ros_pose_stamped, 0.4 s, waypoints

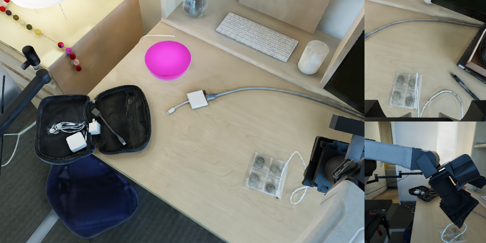R 484 -117 167, 59 21 -78, 28 -96 -5, 44. Camera 152 23 774, 43 26 -87, 51 -86 0
pose: {position: {x: 0.4840, y: -0.1167, z: 0.1672}, orientation: {x: -0.935, y: -0.127, z: -0.324, w: 0.068}}
gripper: {position: 0.0440}

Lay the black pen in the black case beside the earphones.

pose: {position: {x: 0.5157, y: -0.2198, z: 0.1194}, orientation: {x: -0.944, y: -0.086, z: -0.317, w: 0.037}}
gripper: {position: 0.0453}
